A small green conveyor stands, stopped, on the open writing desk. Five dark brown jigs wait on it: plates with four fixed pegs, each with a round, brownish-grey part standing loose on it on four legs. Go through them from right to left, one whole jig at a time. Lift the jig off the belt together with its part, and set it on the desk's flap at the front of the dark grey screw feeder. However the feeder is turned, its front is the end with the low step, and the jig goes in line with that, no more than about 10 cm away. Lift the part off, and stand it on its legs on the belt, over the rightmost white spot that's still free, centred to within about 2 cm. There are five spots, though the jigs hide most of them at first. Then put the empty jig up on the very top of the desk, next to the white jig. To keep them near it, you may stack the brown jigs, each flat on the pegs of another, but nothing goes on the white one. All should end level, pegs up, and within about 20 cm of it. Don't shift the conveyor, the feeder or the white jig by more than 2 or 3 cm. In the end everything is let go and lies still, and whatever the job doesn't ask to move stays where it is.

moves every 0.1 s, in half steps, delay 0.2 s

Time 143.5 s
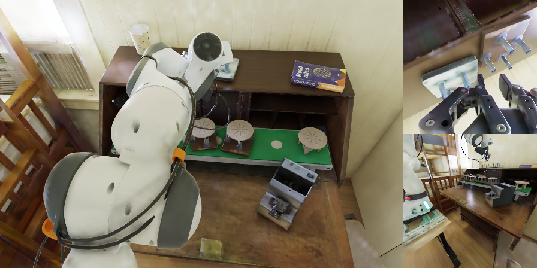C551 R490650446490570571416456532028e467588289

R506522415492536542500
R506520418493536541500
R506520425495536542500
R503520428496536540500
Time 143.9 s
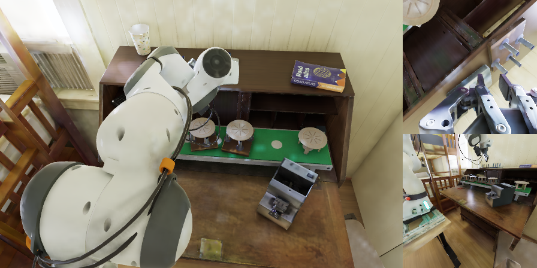C551 R493654434488570571435441548028e464584282

R505520433498536542500
R504520437499536540500
R505520443499536540500
R505520445499536540500
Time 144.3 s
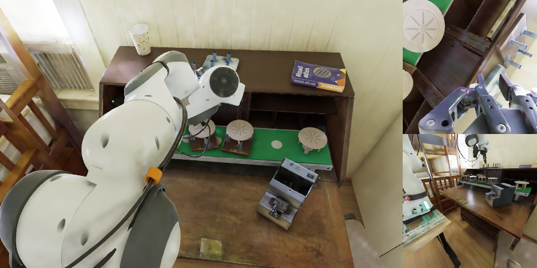C551 R496658425487568572459430559028e461581277

R504520450500536541500
R504520453502536540500
R504520457503536541500
R502520458503536541500
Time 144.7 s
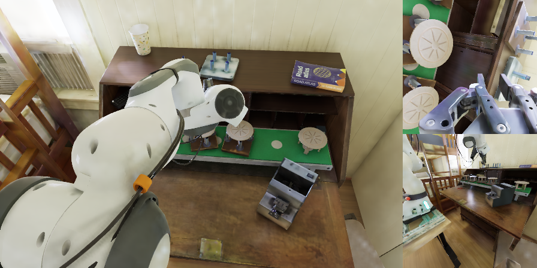C551 R498662417487566574487425564028e458579274

R503520461505536542500
R503520464505536542500
R505520468508536542500
R505520471508534542500
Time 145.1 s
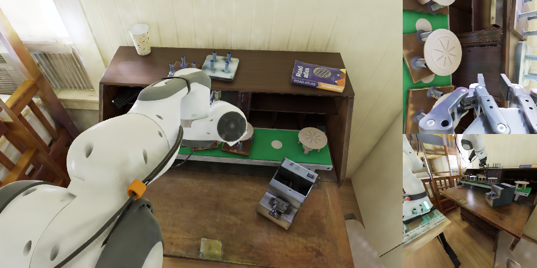C551 R501668411489562578515424563028e457578272

R506520474510534542500
R506518477510532542500
R505518481513532541500
R505516484515530540500
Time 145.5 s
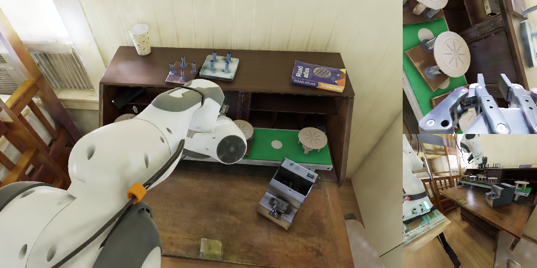C551 R503674405492558581543429555028e457578271

R504516488516530541500
R506516492519528541500
R507518498522526540500
R510520500525526540500
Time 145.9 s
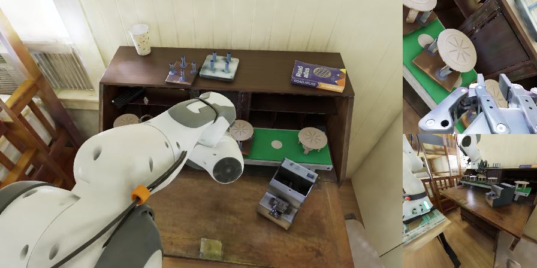C551 R505680400497555584567439542028e457578271

R511522506524524537500
R510520510522522533500
R510514516522518527500
R507502521518510516500
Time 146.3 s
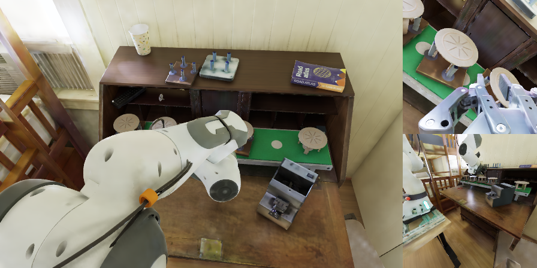C551 R507686396501549587584452525028e459578271

R507498523517508514500
R506494525518506512500
R507496523518508512500
R508498522518508512500
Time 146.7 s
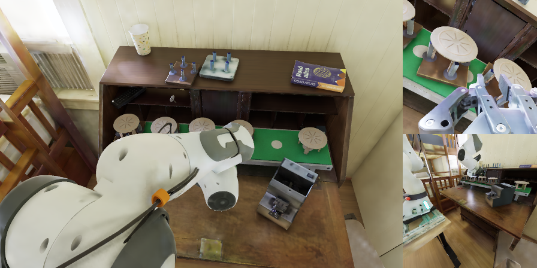C551 R508690395504546589591461516028e461579272

R508500522517510514500
R507496523517506511500
R506490525515502504500
R506486525514500501500
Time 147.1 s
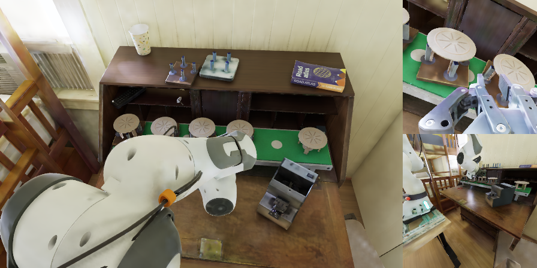C551 R508692394506543590594468509028e463580273

R504482527513498500500
R504480527511498499500
R504480527511498499500
R505484522510498497500
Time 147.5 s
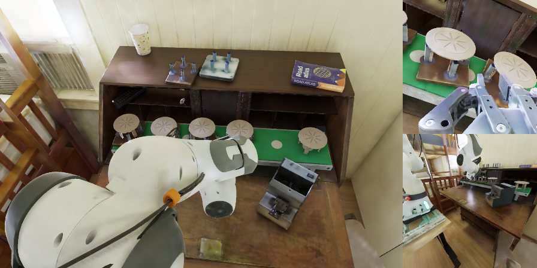C551 R509693394506542591595470507028e463580273

R505490519507500498500
R504496514
R503498510
R501500506
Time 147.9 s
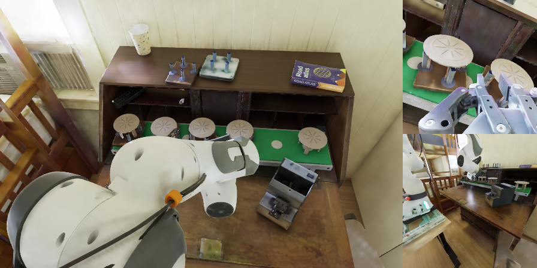C551 R509691396506538592595468506028e464580273

hold
hold
hold
hold
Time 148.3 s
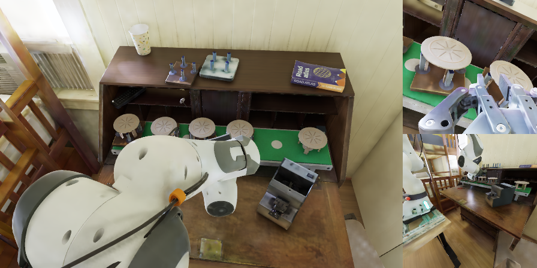C551 R509690397506537593595468506028e465581274

hold
R505516497506510512500
R511532493511518524500
R513544493515524532500
R513552490517524534500
R510548490515520530500
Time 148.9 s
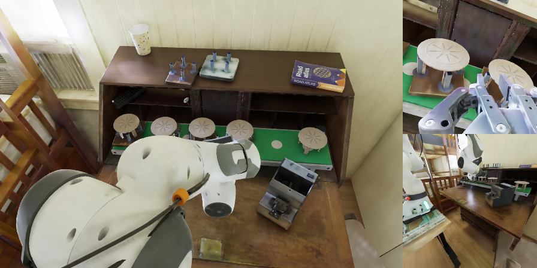C551 R510692398509535593597474500028e466581274

R508538493514516524500
R505528497512512520500
R504522498510510516500
R504520498510510516500
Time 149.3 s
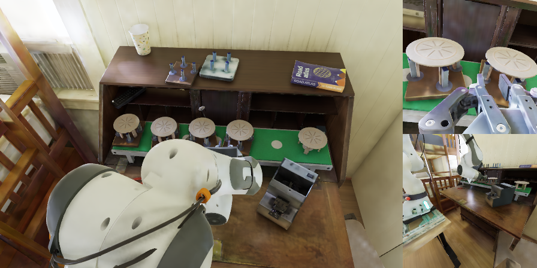C551 R512699397515530594599488488028e472584277

R504518498509508515500
R504518498509508515500
R502514497508506512500
R502510497507504511500
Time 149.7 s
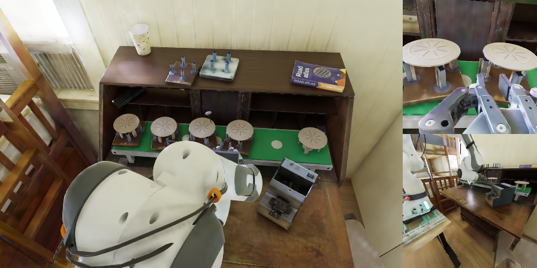C551 R513701398518527595598495483028e476586279

R500506497504502508500
R498502496502502507500
R498498496503502505500
R497498498
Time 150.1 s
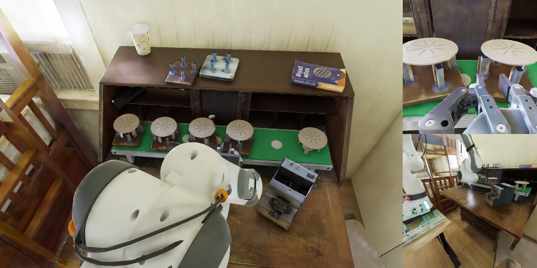C551 R514703398519525595598498481028e478587280

R495498496
R497502495
R494502495
R492502497
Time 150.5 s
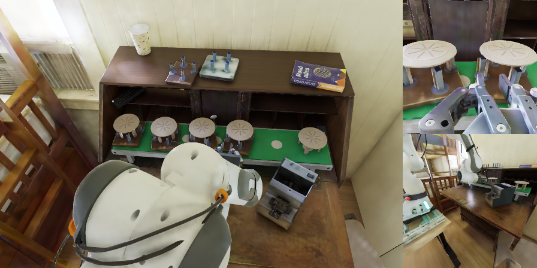C551 R514703398520524595598500480028e478587280

R494500498
R496498499
hold
R498496499
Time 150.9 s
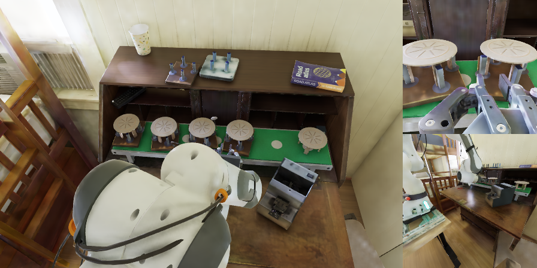C551 R514703398519524595598500480028e478587280

R500496500
R504508518
R506520538
R511526554
R516530564
R518530555
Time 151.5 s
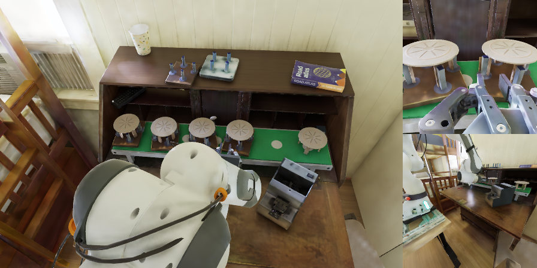C551 R513703399519524595598501480028e478588281

R520530552
R521530545494502498500
R519526541492500497500
R519524538492500497500
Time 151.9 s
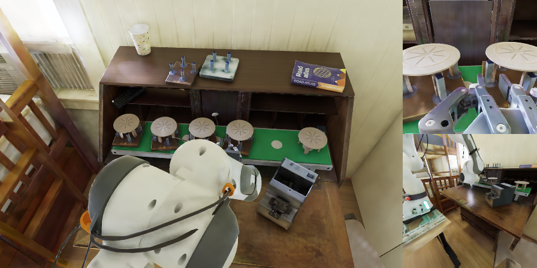C551 R514705405518522596598502481028e481591284

R515524535492500497500
R515524532494500495500
R515524532494500495500
R516526531492502497500
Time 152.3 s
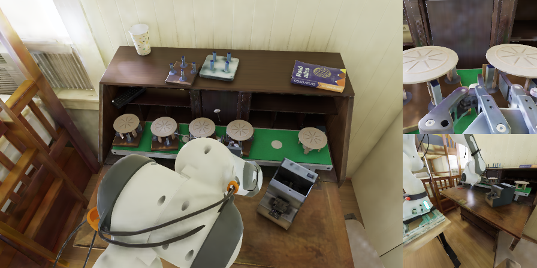C551 R515705409518522596598503481028e483593286

R514526527492502497500
R514524521492502497500
R512522517491502495500
R511522512491502495500
